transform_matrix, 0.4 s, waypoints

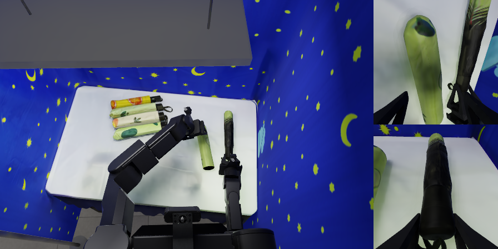R 435 -233 24, 91 -7 -40, -8 -100 0, 40. L 521 -88 102, 4 -54 -84, 2 -84 54, 69. Camera -7 2 1287, 44 -3 -90, -3 -100 1
right matrix: 0.399 -0.082 0.913 0.435 -0.034 -0.997 -0.075 -0.233 0.916 -0.001 -0.401 0.024; gripper: 0.040
left matrix: 0.999 0.018 0.044 0.521 0.039 -0.842 -0.538 -0.088 0.027 0.539 -0.842 0.102; gripper: 0.069

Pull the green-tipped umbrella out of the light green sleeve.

right matrix: 0.401 -0.073 0.913 0.440 -0.030 -0.997 -0.067 -0.231 0.916 -0.001 -0.402 0.022; gripper: 0.000
left matrix: 0.999 0.014 0.041 0.520 0.034 -0.838 -0.544 -0.089 0.027 0.545 -0.838 0.107; gripper: 0.070
